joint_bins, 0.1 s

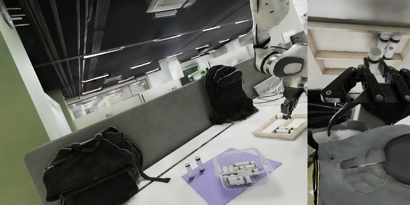R joints -14 29 -16 -132 100 161 -122, 440 -286 77, 42 0 -91, 4 100 2, 23. Camera 48 597 431, 89 -46 -5, -44 -81 -37

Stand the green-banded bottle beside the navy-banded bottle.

135 125 125 126 101 127 165 0
